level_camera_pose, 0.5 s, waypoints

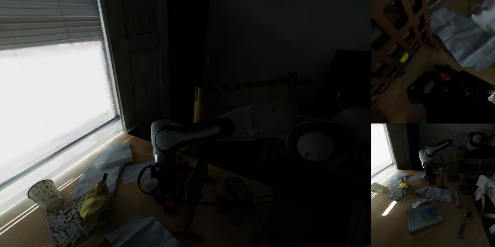R -44 654 412, 14 81 -57, -97 0 -23, 35. Camera 668, 1 54 84, 100 -2 0
R489663353514581443403500477035

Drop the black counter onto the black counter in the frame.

R488666354514581443403500476021
